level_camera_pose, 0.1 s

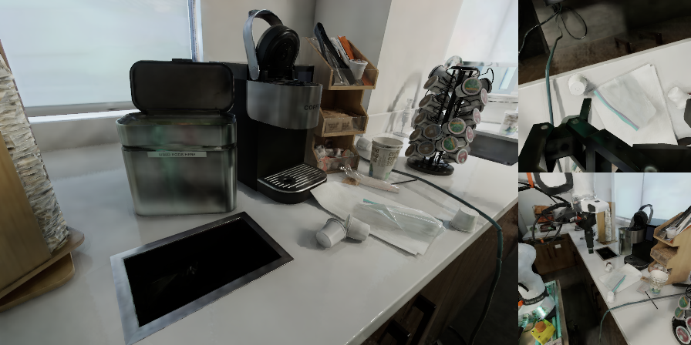R 456 52 389, -11 99 -4, -94 -11 -32, 87. Camera 351, 2 43 90, 100 -4 0
R614513347489599496406489468087

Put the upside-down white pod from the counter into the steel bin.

R619532358495600498407495464073
